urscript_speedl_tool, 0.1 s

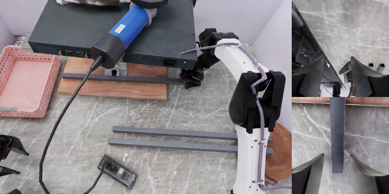R 204 671 483, -49 87 4, 1 -4 100, 43. L -330 598 131, 9 100 -3, 17 1 99, 47. Camera 700, 5 86 51, 100 -6 0

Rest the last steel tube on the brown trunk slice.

speedl(in_tool([0.000, 0.000, 0.000, 0.00, 0.00, 0.00]), a=5) # right
rq_move(255) # right
speedl(in_tool([0.000, 0.000, 0.000, 0.00, 0.00, 0.00]), a=5) # left
rq_move(118) # left
